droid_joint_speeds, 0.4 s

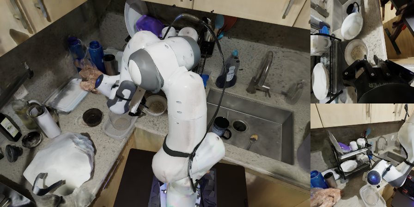R joints 33 17 13 -133 -48 125 17, 390 238 92, 25 -53 -81, -84 29 -45, 33. Camera -328 55 997, 65 11 -75, 16 -99 -1

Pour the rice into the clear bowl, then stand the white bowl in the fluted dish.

[0.02, 0.00, -0.02, 0.00, 0.01, 0.01, 0.00, 0.64]
